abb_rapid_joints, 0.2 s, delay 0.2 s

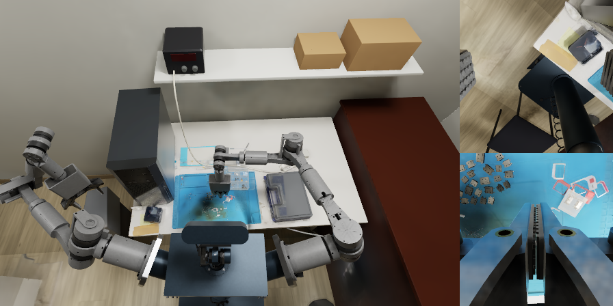R joints -11 95 19 -72 74 86 87, 326 5 56, 0 0 -100, 0 -100 0, 0. L joints 29 29 77 114 -137 -143 48, 199 502 325, -4 -3 -100, 68 -73 0, 81. Camera -134 -25 1243, 51 -1 -86, 0 -100 2
T_ROB_R: MoveAbsJ [-10.6,95.3,19.0,-72.2,74.4,86.5,87.4], vmax, fine, tool0;
T_ROB_R: g_MoveTo 0.4;
T_ROB_L: MoveAbsJ [29.1,28.9,77.2,114.2,-136.6,-143.2,47.8], vmax, fine, tool0;
T_ROB_L: g_MoveTo 80.6;

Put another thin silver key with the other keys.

T_ROB_R: MoveAbsJ [-10.3,93.4,19.3,-72.3,75.1,86.4,85.7], vmax, fine, tool0;
T_ROB_R: g_MoveTo 0.0;
